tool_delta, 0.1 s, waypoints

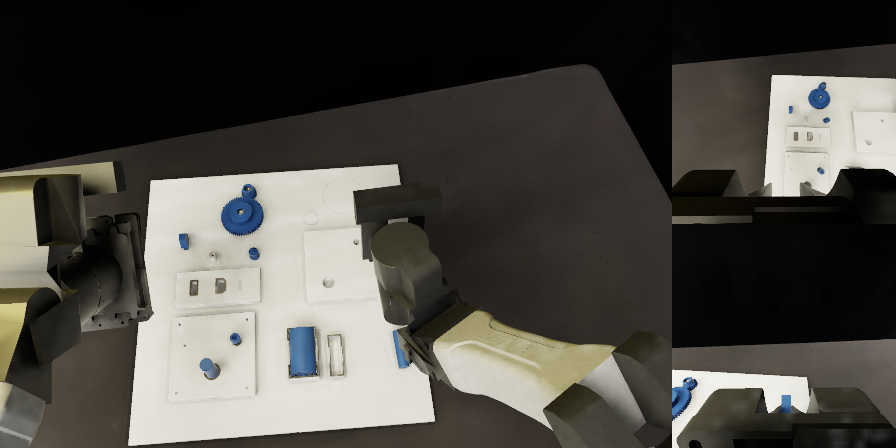R 57 675 364, -11 24 97, 99 -3 12, 9. L -221 562 196, -7 82 56, 99 0 12, 32. Camera 754, 0 89 45, 100 1 0

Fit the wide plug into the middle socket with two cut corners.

R514436463500503504491 L502517511502489500501
